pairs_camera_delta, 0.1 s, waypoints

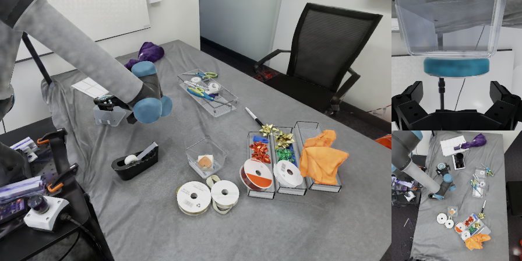R -369 -141 884, -90 -20 38, -42 62 -66, 85. Camera 599, -4 -73 -68

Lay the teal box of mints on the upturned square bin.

position x=+8 y=-20 z=-25 rotation rx=-4.0 ry=+6.2 rz=-6.6 grip=+1
